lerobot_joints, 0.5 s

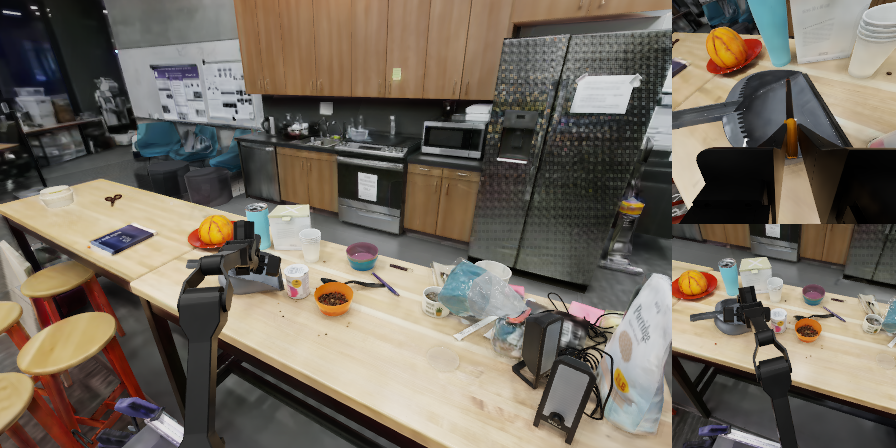R joints 31 131 107 -13 -5 11, 532 341 98, 63 49 -61, 46 -86 -21, 9. Camera -137 -335 660, 80 43 -42, 46 -89 -3
{"j1.pos": 31.3, "j2.pos": 131.4, "j3.pos": 106.7, "j4.pos": -12.8, "j5.pos": -5.0, "j6.pos": 11.3, "grip.pos": 11}

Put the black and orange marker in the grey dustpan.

{"j1.pos": 31.6, "j2.pos": 139.9, "j3.pos": 115.2, "j4.pos": -14.9, "j5.pos": -6.0, "j6.pos": 13.2, "grip.pos": 28}
